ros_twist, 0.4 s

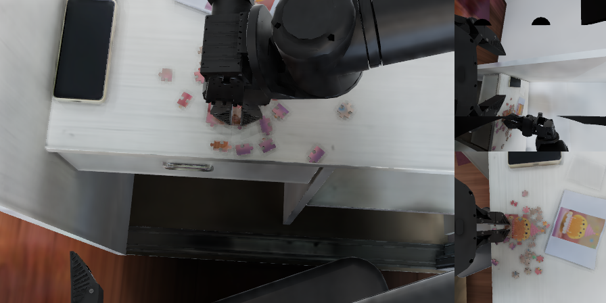R 387 -56 25, 0 0 -100, -37 -93 0, 13. L 267 234 157, 95 -15 -26, -16 -99 -2, 108. Camera 149 33 797, 24 -7 -97, -30 -95 0

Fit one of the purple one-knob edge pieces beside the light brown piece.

right_twist: {linear: {x: -0.065, y: -0.036, z: 0.019}, angular: {x: 0.01, y: 0.01, z: 0.63}}
right_gripper: {position: 0.027}
left_twist: {linear: {x: 0.000, y: 0.000, z: 0.000}, angular: {x: 0.00, y: 0.00, z: 0.00}}
left_gripper: {position: 0.108}
